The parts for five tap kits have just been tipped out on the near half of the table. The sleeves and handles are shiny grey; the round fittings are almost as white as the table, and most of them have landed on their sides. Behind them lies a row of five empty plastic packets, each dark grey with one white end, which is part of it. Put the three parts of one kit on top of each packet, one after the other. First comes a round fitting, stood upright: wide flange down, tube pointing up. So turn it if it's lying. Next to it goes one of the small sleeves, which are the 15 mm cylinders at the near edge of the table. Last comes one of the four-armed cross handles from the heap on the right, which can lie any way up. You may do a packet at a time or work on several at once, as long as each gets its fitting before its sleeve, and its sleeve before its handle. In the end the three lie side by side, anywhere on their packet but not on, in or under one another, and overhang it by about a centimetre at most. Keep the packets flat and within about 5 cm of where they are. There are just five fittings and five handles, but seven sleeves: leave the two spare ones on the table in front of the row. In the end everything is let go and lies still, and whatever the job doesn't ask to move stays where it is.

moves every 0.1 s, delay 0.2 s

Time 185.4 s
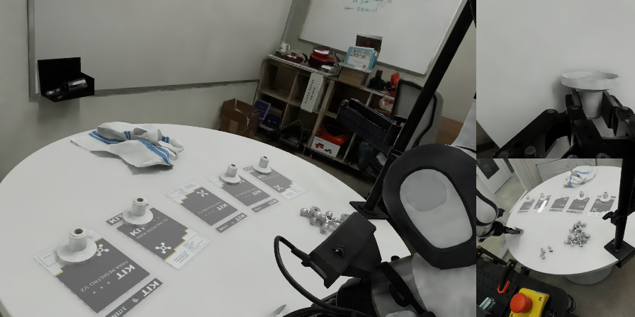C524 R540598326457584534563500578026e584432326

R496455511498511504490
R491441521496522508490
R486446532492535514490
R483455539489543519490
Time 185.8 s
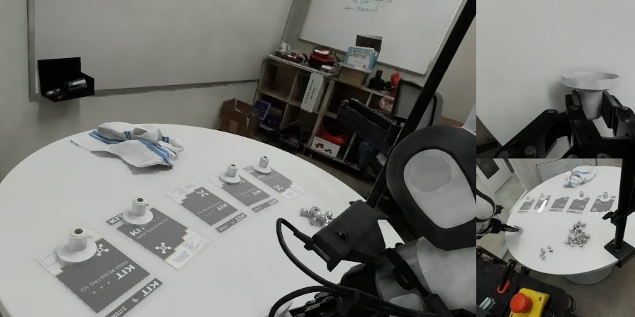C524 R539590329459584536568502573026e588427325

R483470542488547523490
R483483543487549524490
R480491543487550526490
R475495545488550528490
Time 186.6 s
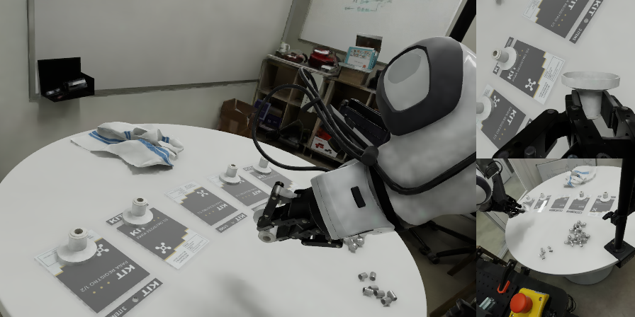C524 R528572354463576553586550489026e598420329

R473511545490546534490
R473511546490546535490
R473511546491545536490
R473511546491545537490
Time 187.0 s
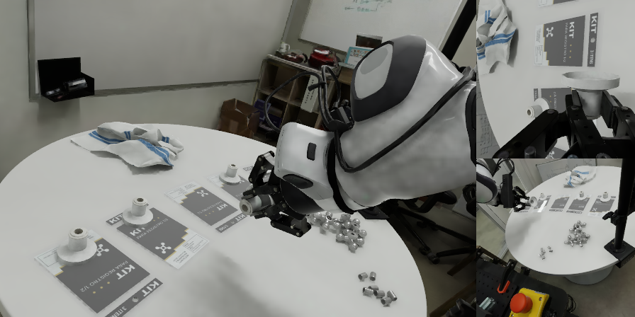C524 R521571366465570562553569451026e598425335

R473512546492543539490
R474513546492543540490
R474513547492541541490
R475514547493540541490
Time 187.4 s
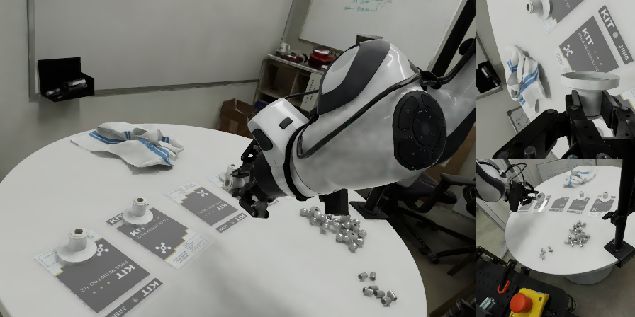C524 R513571379467563570501575433026e597431341

R475514548493539543490
R475514549494538544490
R475515549495536545490
R475516549496535546490
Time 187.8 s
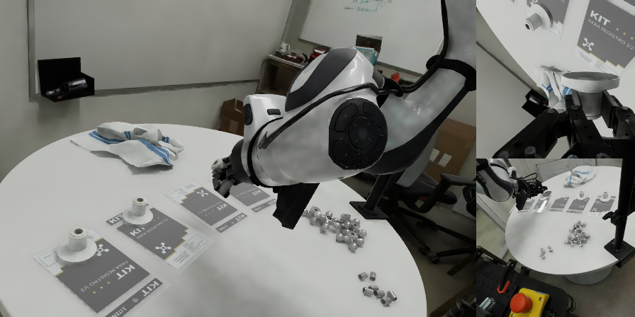C524 R507571391471557577449559437026e597440347

R476522549496534546490
R477528549497533547490e491566517
R482541541498526538490e489569512
R487552533499520529490
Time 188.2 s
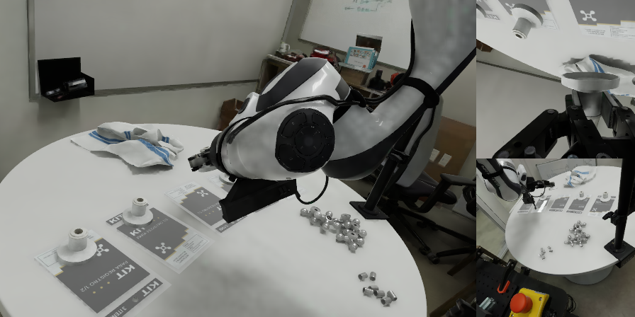C524 R499572404473549583413524457026e595452352

R493553521500513518490
R497550514501509511490
R499540510502507506490
R500531510503505504490
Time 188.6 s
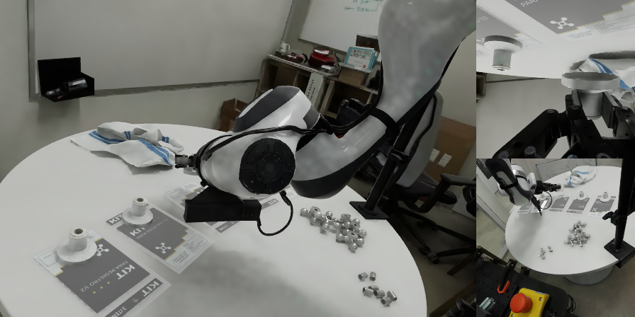C524 R496583410474547584405502469026e593464354

R501521509503504503490
R502515509503504503490
R504511508503503502490
R504510507503503502490
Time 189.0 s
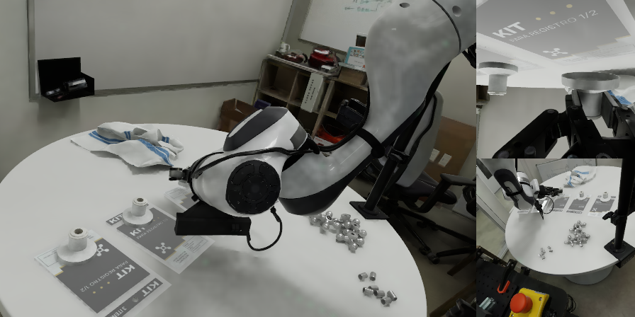C524 R495589410475547585404501471026e592471354

R505510506503503502490
R505510506503503502490
R505510505503503502490
R504507503
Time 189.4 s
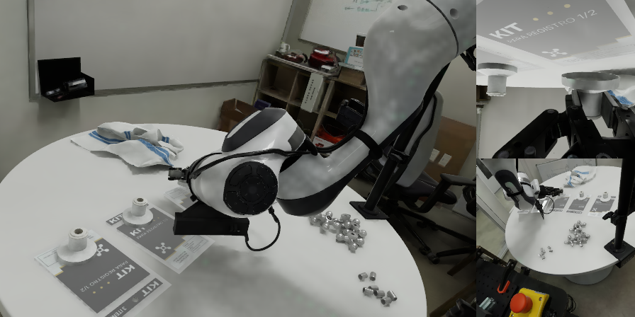C524 R495589411475546585404500472026e591472353

R501504502
hold
R499497501
R500497501
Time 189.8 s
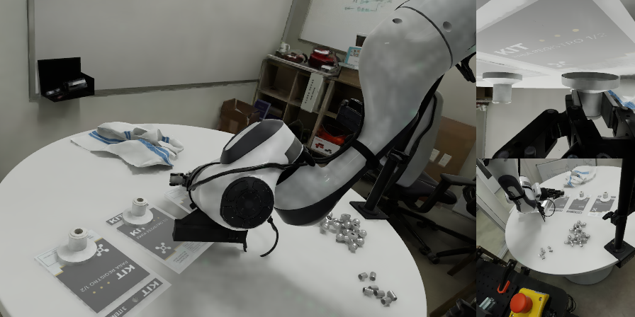C524 R496592412476544587403499474026e591475353

R501498500
R501498499
R501498499
R501498499
R501498499
R501498499
R501498499
R501498499499499499514
R501499499499499499513
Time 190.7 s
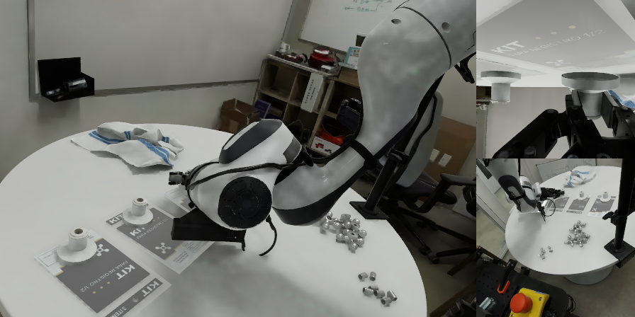C524 R495592412476543587403499474026e591475353

R501499499499499499513
R502500498499499499507
R502501498
R502501499
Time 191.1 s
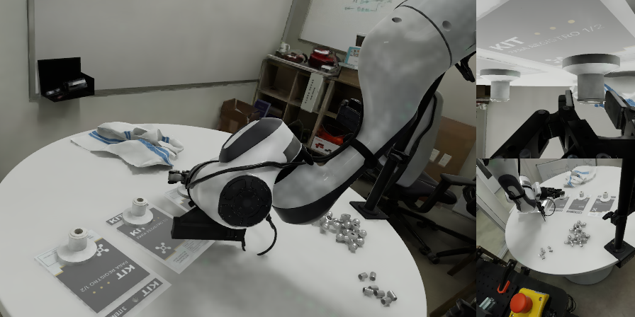C524 R495591412476543587404499474039e591475353

R502502500
R501501501
hold
hold
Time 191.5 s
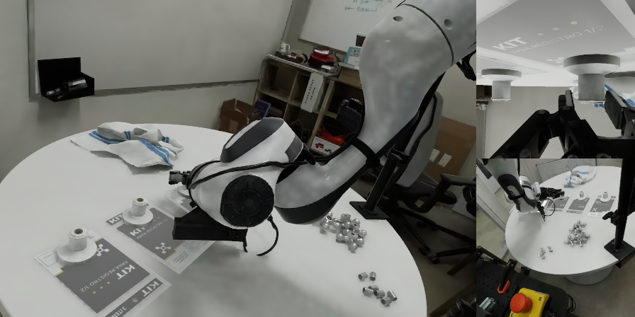C524 R496591412476543587404499474039e591474353

hold
R500487499
R501473499
R519467492497494488500
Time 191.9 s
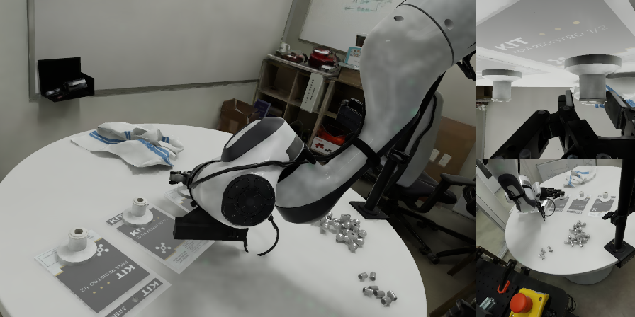C524 R496591412476544587404500473039e592472354

R537465484493490477500
R556474475490484467500
R568482470488480462500
R574490466487476461487
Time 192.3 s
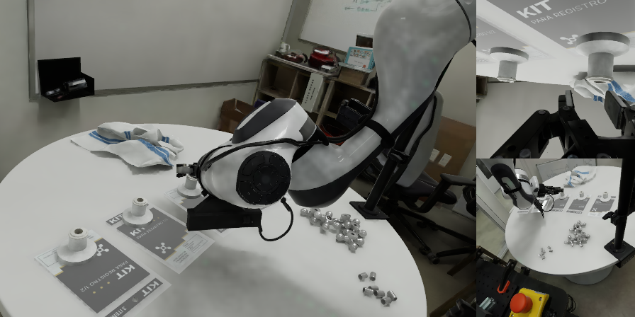C524 R502584410476551583408515464039e596462355

R576495465487473461487
R574497466488471463490e524443488
R570497467488469465500e520449485
R566495468488468468500
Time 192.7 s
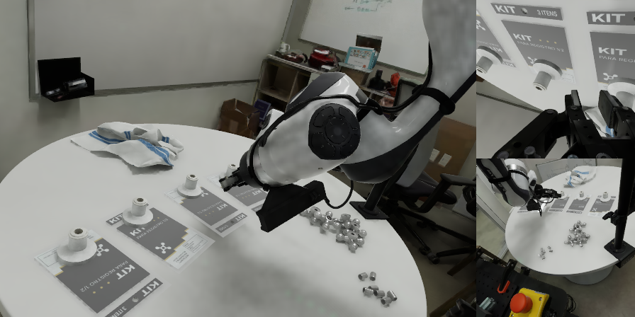C524 R524584401480571568433541438025e605445356

R562493469488467470500
R559493471488466473500
R558495472488465474500
R555496474488465477500
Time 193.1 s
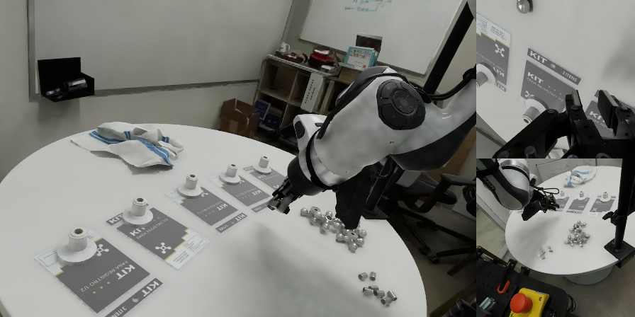C524 R545585392485585551473546415025e612434353

R553497475487465479500
R549498476487465482500
R546498478488465484500
R541499480489467487500
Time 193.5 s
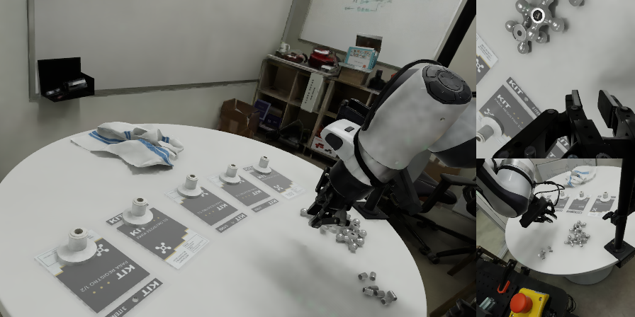C524 R564586384491594532515534407025e616428351

R537500482490468489500
R532501484491471491500
R528502486491473492500
R524502488492476493500
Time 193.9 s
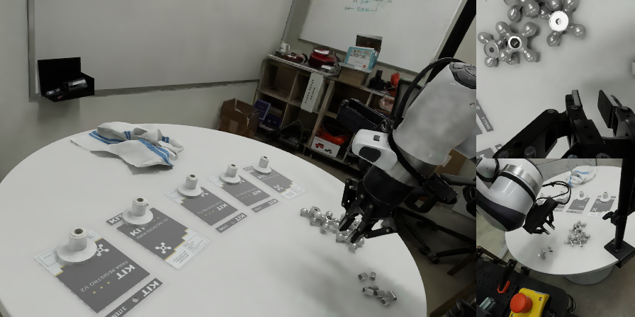C524 R580586377494598517547518414025e618425350

R522503490493477494500
R522504489494478495500
R524505489493478496500
R522510491494481497500
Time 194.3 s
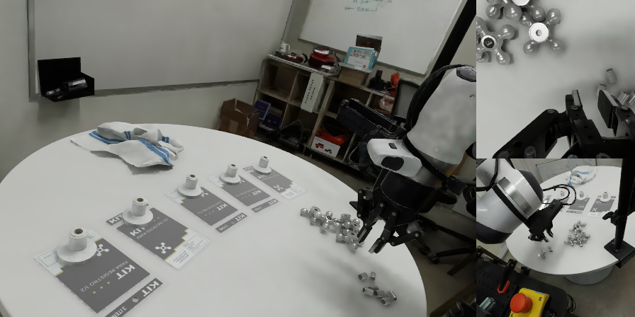C524 R588587374498600507566507425025e618424349

R520516493494484497500
R512514496497489497500
R503513498498493497500
R496511500499495497500
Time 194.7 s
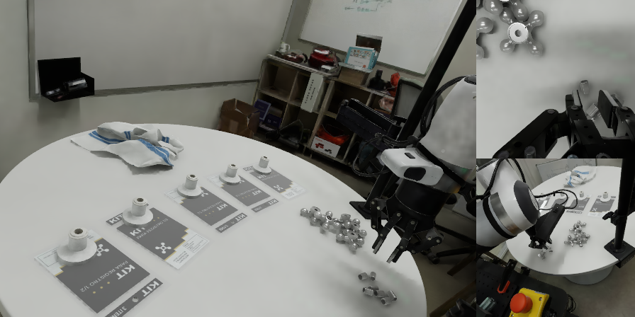C524 R595589371498600501577502436025e623424351

R494509501499496498500
R495509503500497498500
R497509503500498497500
R497508504
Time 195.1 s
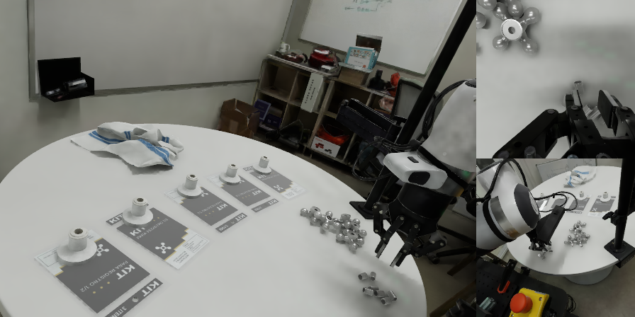C524 R595589370498600500578502438025e624425352

R496507504
R497505504
R499503503
R501501502
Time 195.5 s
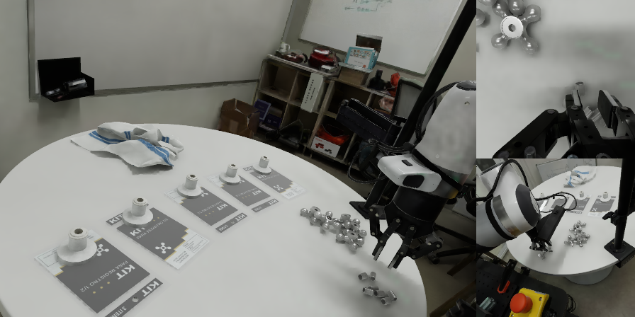C524 R594591371500600500579500439025e624426353

hold
hold
hold
hold
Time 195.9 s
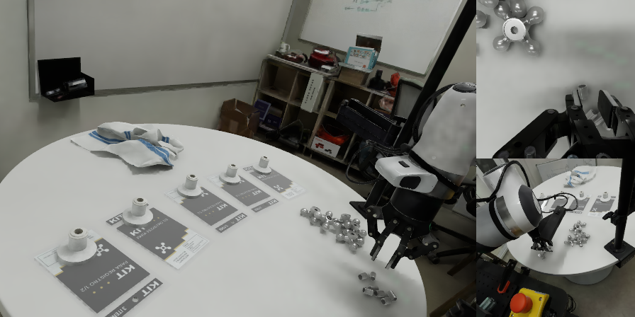C524 R594592371501600500579500439025e624427353

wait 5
R499504501
R499509502
R499510503
R499514503
R499516502
R499517502
R498516501
R496514500
